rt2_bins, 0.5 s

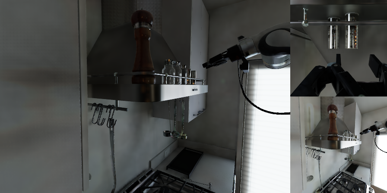R 523 59 902, 86 37 -35, -39 92 1, 53. Camera 11 718 796, 87 -48 -8, -48 -88 0

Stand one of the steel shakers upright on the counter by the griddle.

0 128 133 128 128 128 128 103
